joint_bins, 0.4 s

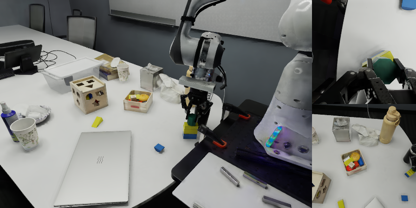R joints -24 28 18 -154 58 171 11, 315 -17 110, -6 30 -95, 98 20 0, 37. Camera -13 594 599, 56 -64 -53, -75 -67 1

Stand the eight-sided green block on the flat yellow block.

128 128 129 128 129 129 128 17
